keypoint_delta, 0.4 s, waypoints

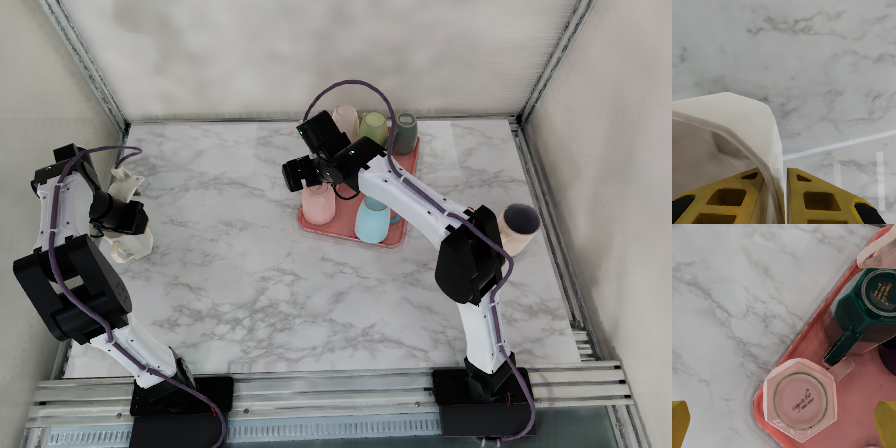R -40 777 585, -30 78 54, 91 6 42, 93. L -421 839 471, 14 97 20, 97 -10 -20, 7. Camera 967, 1 87 50, 100 -1 0

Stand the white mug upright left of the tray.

R502522499512518489522509489 L497500495477503509491498508
